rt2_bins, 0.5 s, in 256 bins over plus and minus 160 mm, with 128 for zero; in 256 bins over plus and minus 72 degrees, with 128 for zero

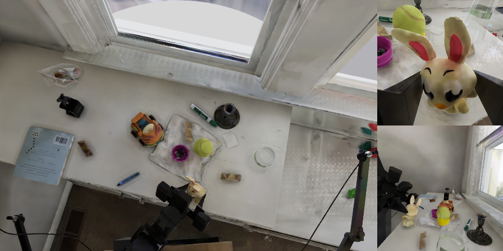R 205 -205 71, 63 -62 -48, -65 -75 12, 51. Camera 118 -185 1072, 29 -1 -96, -6 -100 -1

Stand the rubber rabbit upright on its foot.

0 127 128 128 127 128 128 0
